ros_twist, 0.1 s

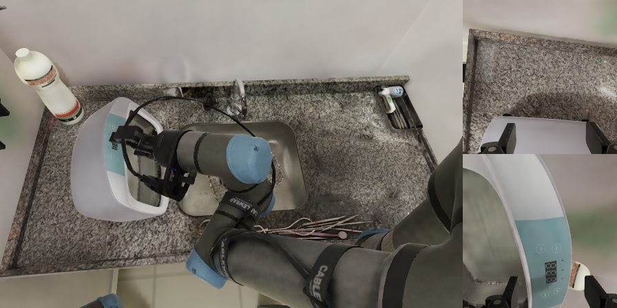R 407 128 231, 37 82 -44, 0 47 88, 66. L 405 332 310, 2 8 -100, 99 15 3, 69. Camera 97 -49 760, 46 -8 -89, -8 -100 5

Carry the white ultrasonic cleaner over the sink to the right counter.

right_twist: {linear: {x: -0.023, y: -0.035, z: 0.014}, angular: {x: 0.02, y: 0.35, z: -0.15}}
right_gripper: {position: 0.065}
left_twist: {linear: {x: 0.019, y: -0.041, z: 0.020}, angular: {x: -0.02, y: -0.29, z: 0.93}}
left_gripper: {position: 0.070}
